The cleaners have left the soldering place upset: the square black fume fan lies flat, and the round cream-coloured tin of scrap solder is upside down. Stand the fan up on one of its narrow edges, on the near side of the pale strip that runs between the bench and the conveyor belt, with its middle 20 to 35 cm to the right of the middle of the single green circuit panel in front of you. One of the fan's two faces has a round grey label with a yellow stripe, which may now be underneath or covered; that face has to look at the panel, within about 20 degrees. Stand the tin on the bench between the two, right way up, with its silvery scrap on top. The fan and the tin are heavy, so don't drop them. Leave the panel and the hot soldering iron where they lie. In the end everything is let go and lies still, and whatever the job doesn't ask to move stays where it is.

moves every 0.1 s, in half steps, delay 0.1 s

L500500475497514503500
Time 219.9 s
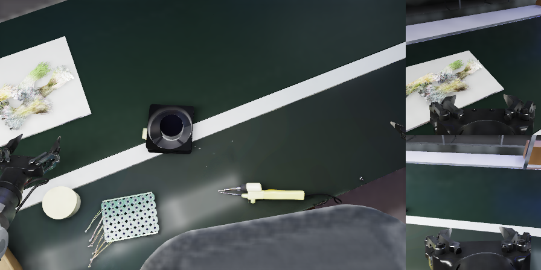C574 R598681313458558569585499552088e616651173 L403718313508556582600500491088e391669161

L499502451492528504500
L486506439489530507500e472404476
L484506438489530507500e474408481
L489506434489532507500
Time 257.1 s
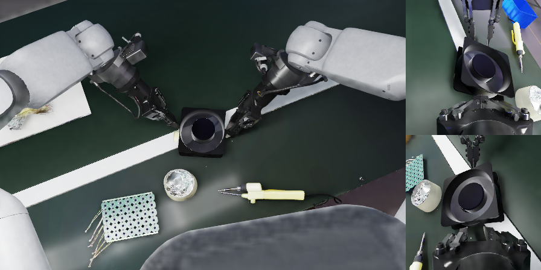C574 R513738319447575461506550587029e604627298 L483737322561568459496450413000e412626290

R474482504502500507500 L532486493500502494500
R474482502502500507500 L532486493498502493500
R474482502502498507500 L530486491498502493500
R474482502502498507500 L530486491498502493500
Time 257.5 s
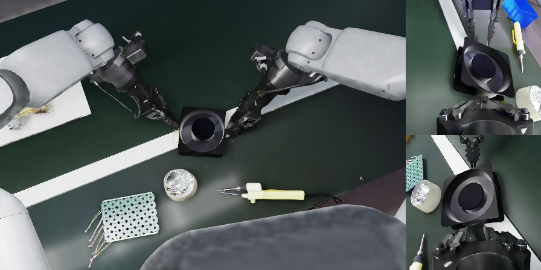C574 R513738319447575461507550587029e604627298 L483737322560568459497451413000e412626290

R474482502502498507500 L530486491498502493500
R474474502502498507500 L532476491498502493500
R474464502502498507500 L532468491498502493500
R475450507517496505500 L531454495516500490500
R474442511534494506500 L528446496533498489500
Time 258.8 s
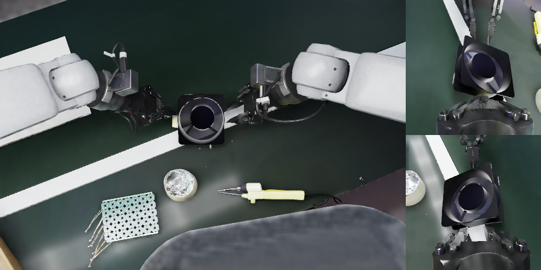C574 R513726327450586506500493600029e619619283 L482725327561579508504507400000e391606270

R468464490539488510500 L534466479538502493500
R468466488539488510500 L532468477537502495500
R466468487539486510500 L532472479535502494500
R466472487539486510500 L532476479535502496500
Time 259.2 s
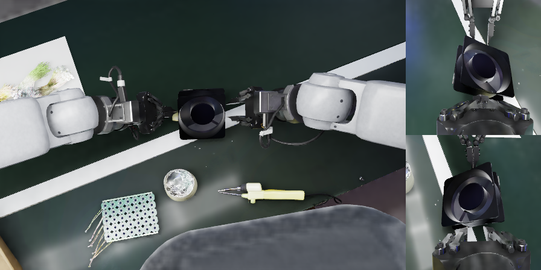C574 R513723330449581528496465594029e624620276 L482722329560574532507535407000e385605263

R465474485537486509500 L532480479537502497500
R466476483536486511500 L532482477537502497500
R466478483536486511500 L532486479537502497500
R466480481536486511500 L532488479536502499500
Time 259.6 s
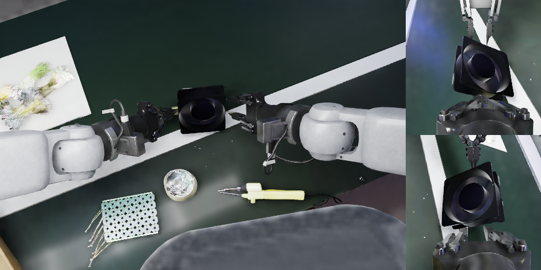C574 R513721333446570547492440580029e627623272 L482720330556563553508560421000e382609261

R465486478532486512500e504528495 L530492478530502499500
R465490477524488510500e502528501 L532498479524504497500
R466488481522488509500 L533496483522504496500
R467486485516490509500 L533490487516504497500
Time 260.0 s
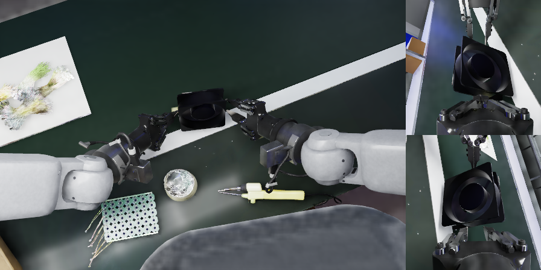C574 R513722333443557559491424564029e628628270 L482721329553552567508576435000e382616264

R467488483513490511500 L532492485513506498500
R466484487518488510500 L533490489520506498500
R467488485520488509500 L533494487521504498500
R465488485518488510500 L531494489520504498500
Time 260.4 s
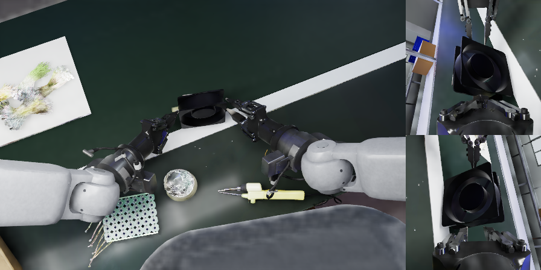C574 R513723334441548564491416554029e627630272 L482722329551544574507583445000e384622267

R467490483510490509500 L531494487510506495500
R467488483504492508500 L530492491504508495500
R466488481502492507500 L530492491502508494500
R468490482500492506500 L531496489500506494500
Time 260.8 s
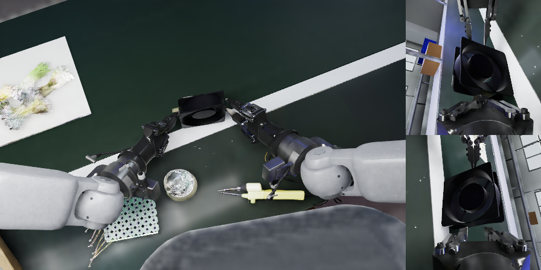C574 R513724335439543567491413548028e626632274 L482723329550540577507587451000e385627269

R469492480498492506500 L529496488499506496500
R469490480498492506500 L529494486499508496500
R469488480498492506500 L529494486499508496500
R471488480498492506500 L528494486499508496500
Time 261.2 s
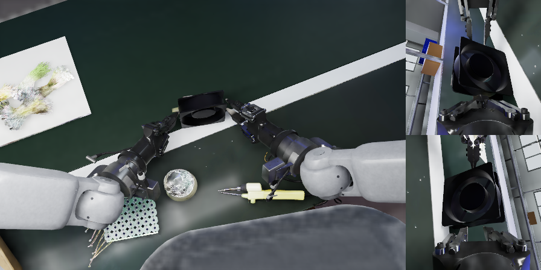C574 R513724335439543567491413548028e626633274 L482723330550539577507587451000e385628269

R471488480498492506500 L525492487499506496500
R471488480498492506500 L525492487499506496500
R471488480498492506500 L526492485499506496500
R471488480498492506500 L526492485499506496500
R471488480498492506500 L526492485499506496500
R471488480498492506500 L525492487499506496500
R471488480498492506500 L525492487499506496500
R471488480498492506500 L526492485499506496500
R471488480498492506500 L526492485499506496500
R481490488498492506500 L516496490499506496500
R492492493498492506500 L506498494499506496500
R500494500501494504500 L496500499499506496500
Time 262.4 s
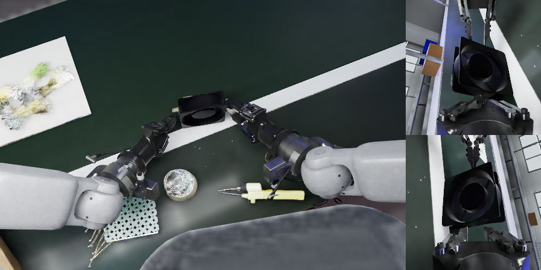C574 R513724335438543565491413549028e627632273 L482724329552539576507587451000e384627268

R500494500 L496500499
R508492502497498501500 L484496497498502499514
R513490504494500498500 L474492496498500499506
R517486505495502496500 L470488497
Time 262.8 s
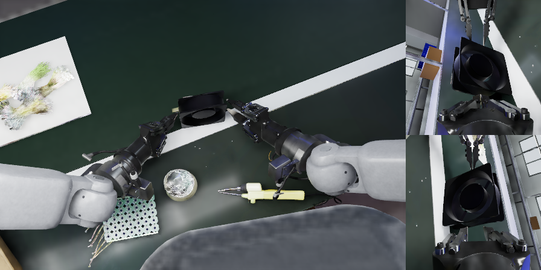C574 R515724335437544563490414550028e628631271 L480723329554539575507586450007e383625266

R512484502495502496500 L473488494
R510488501 L478490495
R502486501494502498512 L478490495494500500513
R499488497489502494512 L477486495490500499514
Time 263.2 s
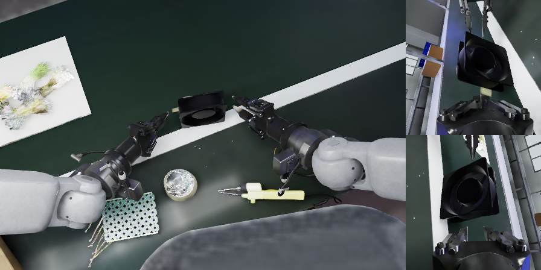C574 R517723335439548563489416553029e630629267 L476722328554540575507586449004e380622262

R496480501487502494508 L473480498490500499510
R496480501489504494500 L474482496488500498500
R495480503492504493500 L476482497490498497500
R494482500490502493509e504500493 L476480497490498497518
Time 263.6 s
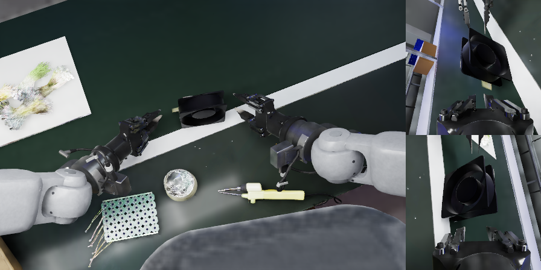C574 R518721335443557559486422561039e631627265 L471719327554545571508581442015e377615255

R493480502489502494509e502500494 L477482495488500498518
R497482501489502494506 L473478498488500498513
R497482501489502494500 L473478498489500496500
R495480503491502495500 L475480499489500496500
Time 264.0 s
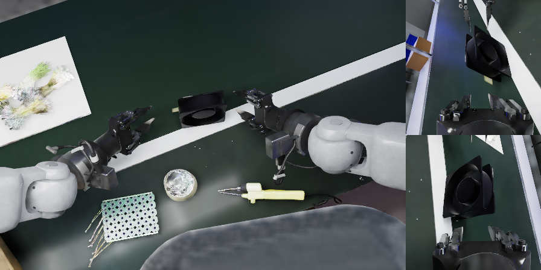C574 R518719335448566555483429569047e631626265 L466716326555551566509575435033e374609248

R494482500492502493509 L475482499488498498518
R496484501490502493509 L473480500488498498518
R494482500490502493506 L473478498489500496513
R497482503490504493500 L473478500489500496500
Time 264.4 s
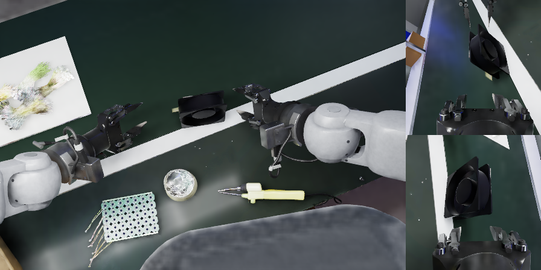C574 R518717334453573550481437575055e630624267 L462713325556556561510568428049e373604240

R496482505489502494500 L472480502488498498500
R498484506491502495508 L473480500488498498518
R500484508492504493508 L473480500488500498518
R499484504490504493506 L472480502488500498513
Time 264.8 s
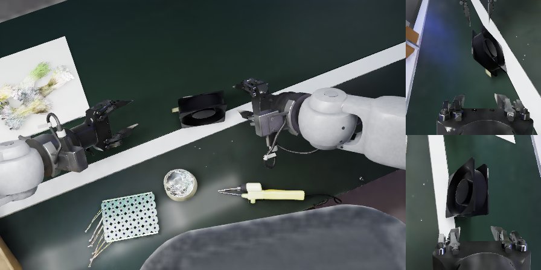C574 R518715334458579544480444581059e628622271 L457710324557561555511560421061e372600234

R498482506490502493500 L472480502488498498500e494494467
R498484506490502493500 L473480500490498497500e493498468
R498484508490504493508e477468526 L472480502490498497518
R496486507490504493508e475464528 L472482502488500498518
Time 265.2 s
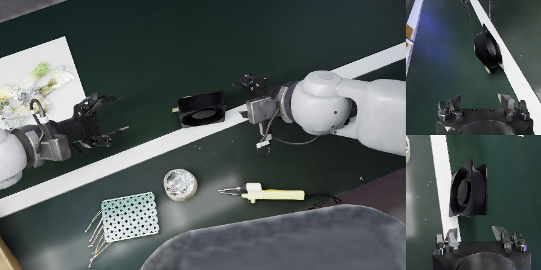C574 R518713334463585537479453586064e624618275 L452706323558565549512553416072e371598228

R498488506490504491506 L472480502488500498513
R499488504490504493500 L472480502488500498500
R496486505492502493500 L473482500488498498500
R488486505487504489500e446432538 L482488503
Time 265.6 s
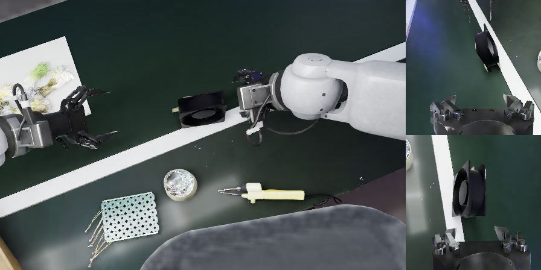C574 R517711333470590531478462590070e618611281 L447703322559569543513544411087e372596225

R477486501481506488500e417404549 L493496502
R480484510485504487500
R482490509488504490505
R478494504488504492505e435450526
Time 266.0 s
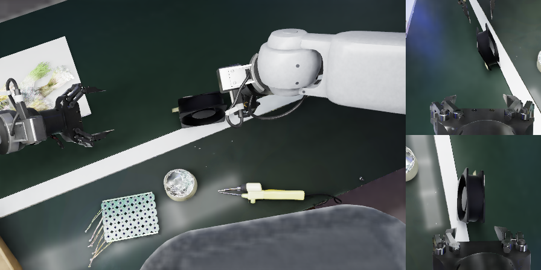C574 R513709333478596520479476595071e606598289 L446702322559569542514542410087e372595225

R479494502490504493500e435450521
R482494505492504491500
R482496503492502493500
R480496502493502496500
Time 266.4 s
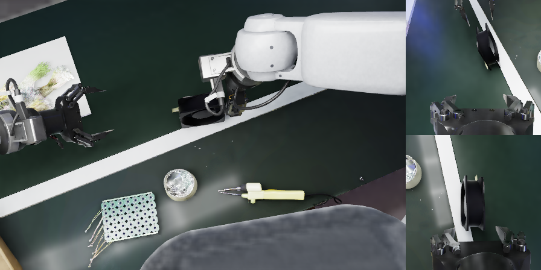C574 R509708332484598512480485597075e594590293 L446702322558570542514542410087e372595225

R489496503e458462501
R489496501497500497500e453454498
R492496504497502495500
R489498503497502497500
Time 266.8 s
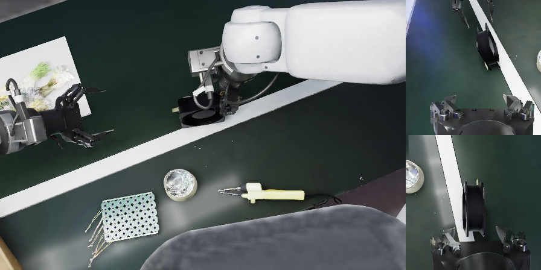C574 R507708331487599509481489598075e585584295 L446702322558570542514542410087e372595225

R489498501496502499500e456470499
R487498500496500499500e447462494
R494496506499500496500
R493498502497502497500
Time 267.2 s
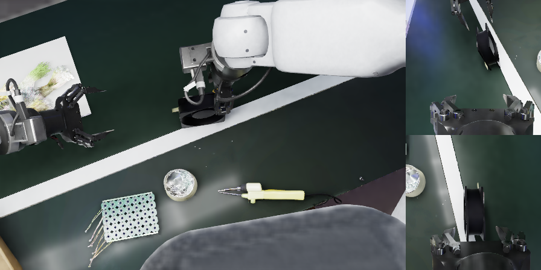C574 R504708331489599505481493598075e576578294 L446702322558570542514542410087e372595225

R491498501497502497500e456474494
R489498501496500499500e446468491
R492496504499500497500
R495498503497502497500
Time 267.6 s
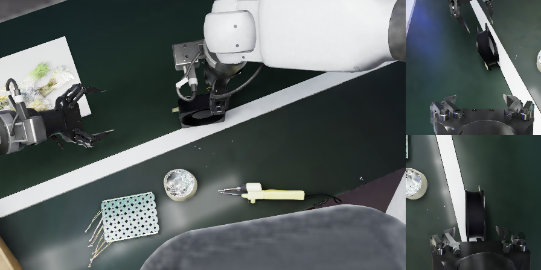C574 R503708331490599503482495598075e569575294 L446702322558570542514542410087e372595225

R491498501e460484494
R489498501496500499500e456480493
R492498504497500497500
R492498504
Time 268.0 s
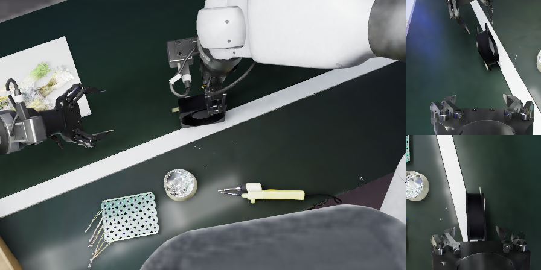C574 R501707330492600500482499598075e563572293 L446702322558570542514542410087e372595225

R496500501
Re490496497
Re490496497
hold
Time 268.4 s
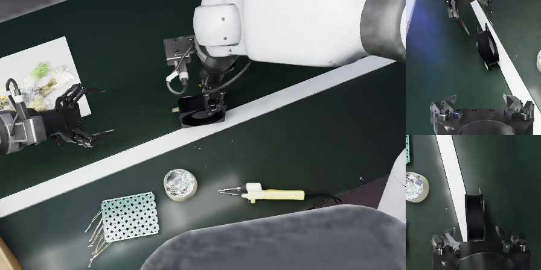C574 R500707330492600499483500599075e561572293 L446702322558570542514542410087e372595225

hold
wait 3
R492508498
R488516498501498498500
R485518495499496497500
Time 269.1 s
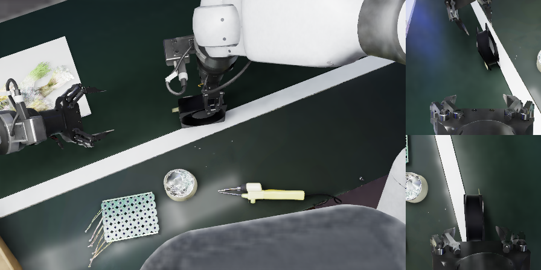C574 R500708331493600500482499598075e560572293 L446702322558570542514542410087e372595225

R485516500
R487514500500496500500
R492510500
R496508501500500500492
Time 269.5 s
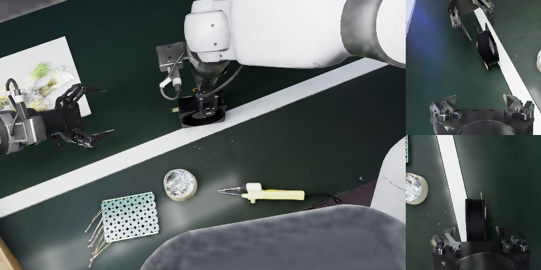C574 R497711330493600499480500598075e557574295 L446702322558570542514542410087e372595225

R497512501500500500492
R497514501500500500494
R499512502
R499510502
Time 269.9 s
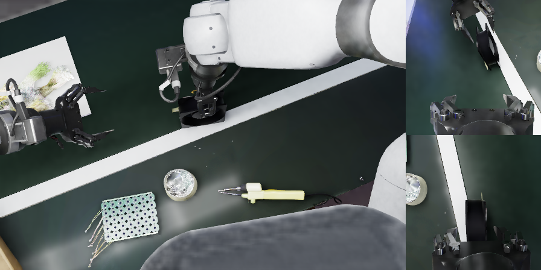C574 R497714330493600499480500598068e556575296 L446702322558570542514542410087e372595225

R499510502
R499508502
R499508502500500500493
R501510503500500500493
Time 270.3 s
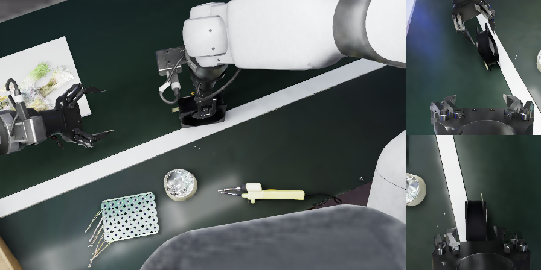C574 R497715330493600499480500598067e556576297 L446702322558570542514542410087e372595225

R502512501500500500495
R502510501
R502510501
R502512501
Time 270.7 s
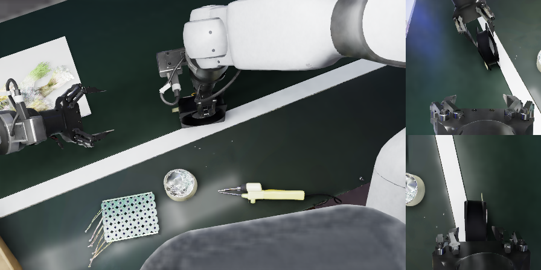C574 R497717330493600499480499598061e555577298 L446702322558570542514542410087e372595225

R502512501
R501510503
R501506503
R501504503500500500460
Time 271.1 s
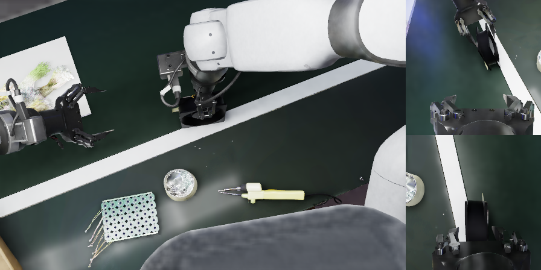C574 R497719330493600499480500598061e555578299 L446702322558570542514542410087e372595225

R501502503500500500460
R501502503500500500460
R501500503500500500463
R501500503500500500463
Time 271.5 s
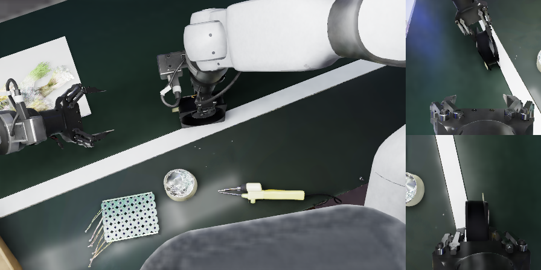C574 R497719330493600499480500598038e555578299 L446702322558570542514542410087e372595225

R501502503500500500463
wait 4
R502476501502498501490
R503452499502494501490
R502456492500480500490
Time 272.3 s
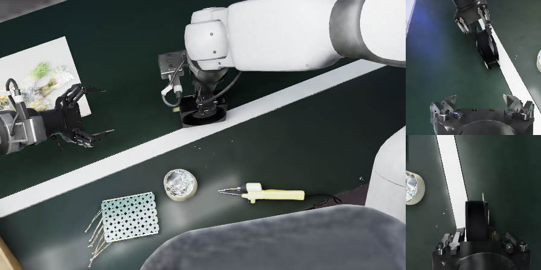C574 R497717330493600499478500598038e556578298 L446702322558570542514542410087e372595225

R502480486500468500490
R507496477500464500490e527504502
R510496476500464500490e538510506
R504496474497464503490
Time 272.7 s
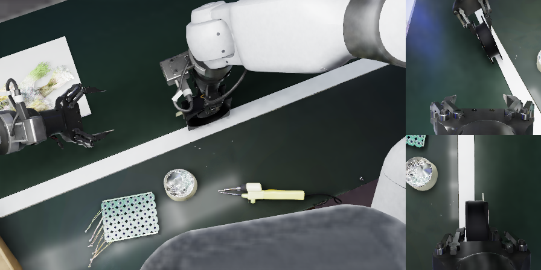C574 R499713328494600498457499590038e558575296 L446702322558570542514542410087e372595225

R502496473497462501490
R507496479500462500490
R509496480500462500490e532512504
R511496478500462500490e541518509
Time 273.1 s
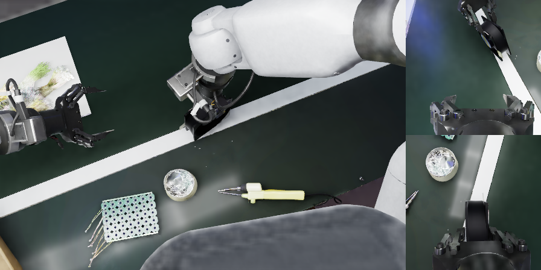C574 R502713324496600496431500573038e562575296 L446702322558570542514542410087e372595225

R504496474499464502490
R502496473497462501490
R505494477497462501490
R508496482500462500490e525510501
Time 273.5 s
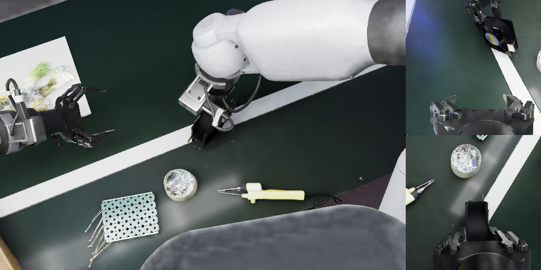C574 R503713320496600494416500554038e566577296 L446702322558570542514542410087e372595225

R510496480500464500490e529514503
R504496474499464502490
R504496474499462502490
R505494477499462502490
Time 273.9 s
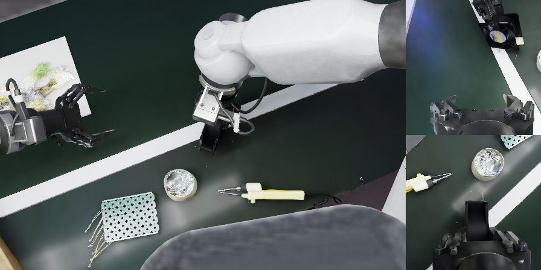C574 R505713316498600493403500526038e570579297 L446702322558570542514542410087e372595225

R507494479500462500490e519508500
R507494479500462500490e522510503
R503496476499462502490
R505498477499462502490
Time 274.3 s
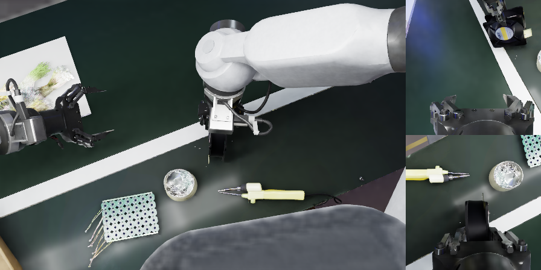C574 R507713313500600493400500502038e572579297 L446702322558570542514542410087e372595225

R505496478500462500490
R505494478500462500490
R504494480499462502490e525514501
R502496486499478502490e524516503
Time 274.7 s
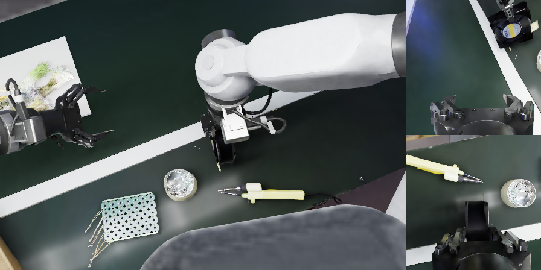C574 R509713309502600493404500471038e574580296 L446702322558570542514542410087e372595225

R500498485499482502490
R503496484502474501490
R503496484500476500490
R500498485499480502490
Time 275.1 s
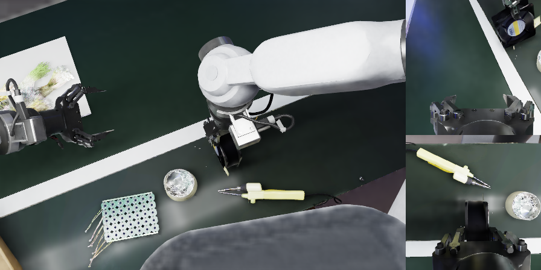C574 R510713307503600493409500459038e577582297 L446702322558570542514542410087e372595225

R499502489499482502490e515516505
R502504488500482500490e513516506
R499500491500488500490
R495500494
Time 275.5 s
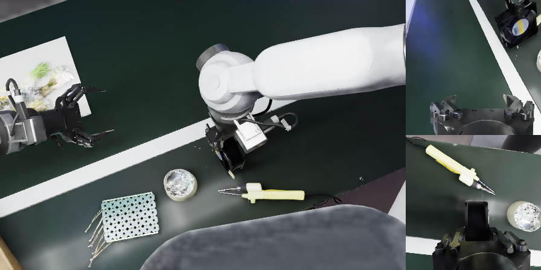C574 R511714305504600493415500448038e579584298 L446702322558570542514542410087e372595225

R494504498
R496506499
R496506499
R498506499
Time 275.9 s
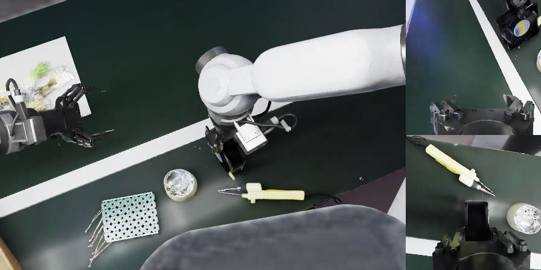C574 R510715304504600493415500447038e579585298 L446702322558570542514542410087e372595225

R498506499
R498506499
R498506499
R497506501
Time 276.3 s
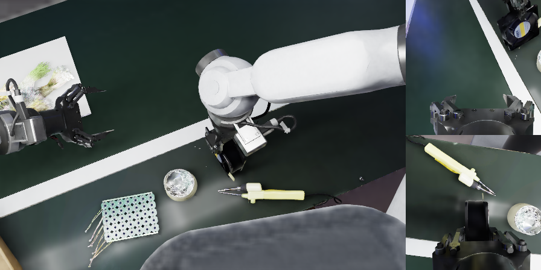C574 R510717304504600493415500447038e578586299 L446702322558570542514542410087e372595225

R497506501
R497506501
R497502501
hold
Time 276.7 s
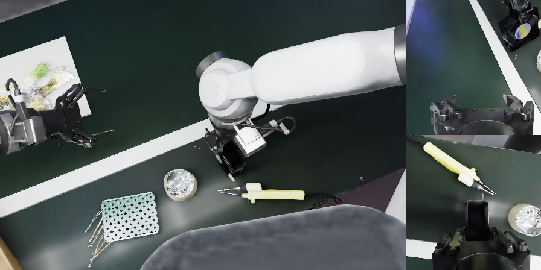C574 R511719304504600493415500447038e578587300 L446702322558570542514542410087e372595225

R497498503
R497498503
R497498501
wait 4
R498500499500498500533
R500500500500498500533
R501500498500500500530
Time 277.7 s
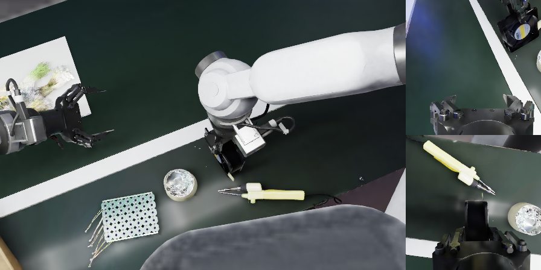C574 R510718305503600494416500446058e578587300 L446702322558570542514542410087e372595225

R503502499500500500512
hold
hold
hold
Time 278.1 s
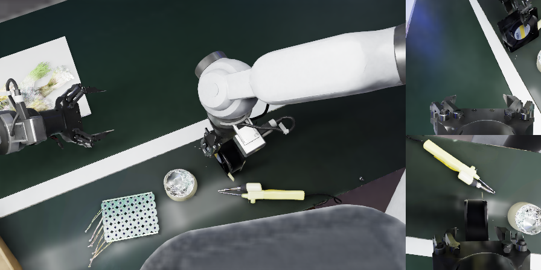C574 R510718305503600494416500446070e578586299 L446702322558570542514542410087e372595225

hold
R501472498
R501442498
R496412505
R496402505e534464458
R496438507e526486477
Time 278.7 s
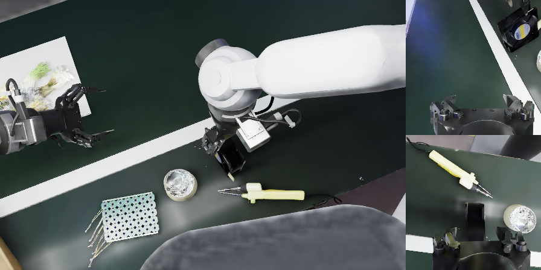C574 R511703304504600493416500446070e581581294 L446702322558570542514542410087e372595225

R494480505
hold
hold
hold
